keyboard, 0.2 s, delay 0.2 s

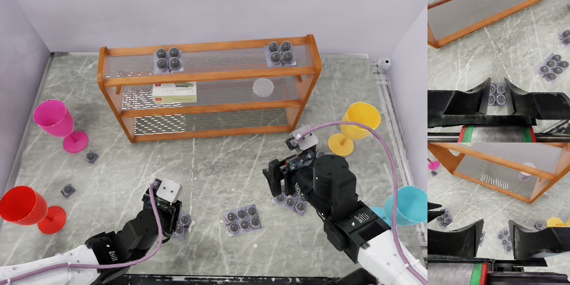R 147 696 285, -44 43 79, 88 3 47, 64. L -110 794 223, 38 47 80, 90 1 -43, 35. Camera 852, -1 90 44, 100 1 0

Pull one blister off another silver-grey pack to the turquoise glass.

R> w1 L> d32 f5 s14 i1 e13 l1
